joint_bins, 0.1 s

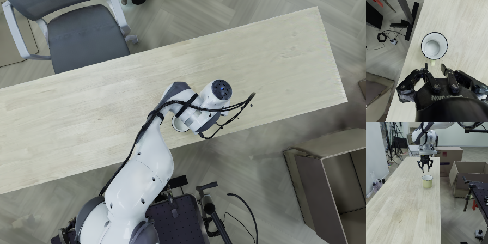R joints -28 59 -26 -71 31 112 14, 503 -481 117, -7 22 -97, 96 29 0, 44. Camera 441 -403 1097, 4 -2 -100, -30 -95 0

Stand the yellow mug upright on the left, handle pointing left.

128 131 129 128 129 131 127 134
